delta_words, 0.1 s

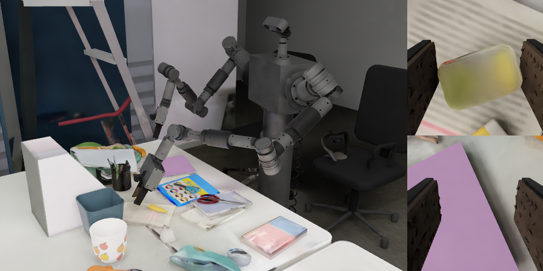R -221 684 1901, -30 96 1, 3 0 100, 41. L -252 781 1447, -48 87 -13, -26 0 97, 44. Camera 846, 0 34 94, 100 0 0

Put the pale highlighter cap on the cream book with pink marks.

R right 0 close 1 L left 8 down 11 near 2 tipaway 0 close 4
